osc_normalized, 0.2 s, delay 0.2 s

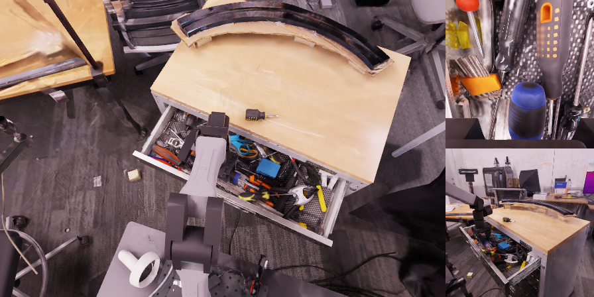R 380 94 -88, 0 0 -100, 100 3 0, 32. Camera 168 -5 770, 30 17 -94, 44 -90 -2

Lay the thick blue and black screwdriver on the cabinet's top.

[-0.003, -0.004, 0.157, -0.001, -0.083, 0.002, 0.64]
